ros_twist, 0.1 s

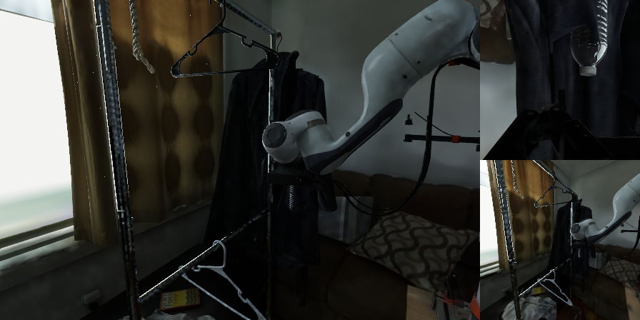R 543 -248 642, 18 -89 -42, 98 21 -2, 57. Camera 185 595 838, 59 -78 -19, -80 -60 -1

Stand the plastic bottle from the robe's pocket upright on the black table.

twist: {linear: {x: 0.000, y: 0.000, z: 0.000}, angular: {x: 0.00, y: 0.00, z: 0.00}}
gripper: {position: 0.057}
